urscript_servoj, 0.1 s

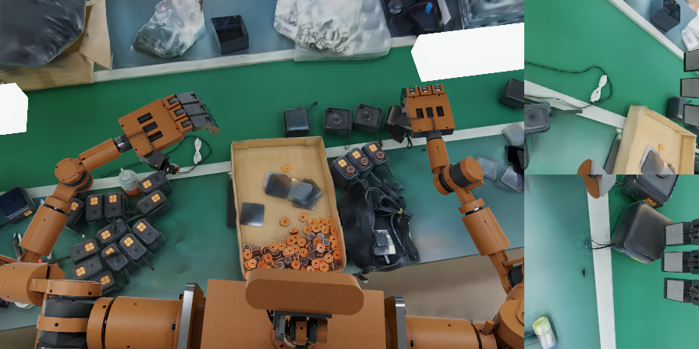R joints 144 -54 -140 -74 -3 26 50, 680 -374 101, -18 -3 -98, -66 74 10, 83, tips -129 -42 140, -185 -135 128, -164 -166 126, -139 -192 113. L joints -99 -34 -77 102 -140 -38 -88, 491 315 220, -3 10 -99, 99 -14 -4, 114, tips -133 41 141, -208 171 111, -182 200 110, -153 225 99. Camera -46 55 1355, 39 2 -92, 6 -100 1
servoj([2.5180, -0.9441, -2.4412, -1.2942, -0.0542, 0.4579, 0.8676]) # right
rq_move(70) # right
set_thumb([-0.129, -0.042, 0.140]) # right
set_index([-0.185, -0.135, 0.128]) # right
set_middle([-0.164, -0.166, 0.126]) # right
set_ring([-0.139, -0.192, 0.113]) # right
servoj([-1.7361, -0.6017, -1.3454, 1.7723, -2.4422, -0.6668, -1.5379]) # left
rq_move(14) # left
set_thumb([-0.133, 0.041, 0.141]) # left
set_index([-0.208, 0.171, 0.111]) # left
set_middle([-0.182, 0.200, 0.110]) # left
set_ring([-0.153, 0.225, 0.099]) # left

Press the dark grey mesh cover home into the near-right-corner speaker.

servoj([2.5130, -0.9460, -2.4400, -1.2914, -0.0570, 0.4542, 0.8727]) # right
rq_move(72) # right
set_middle([-0.165, -0.167, 0.126]) # right
rq_move(15) # left
set_thumb([-0.134, 0.041, 0.141]) # left
set_ring([-0.154, 0.225, 0.099]) # left
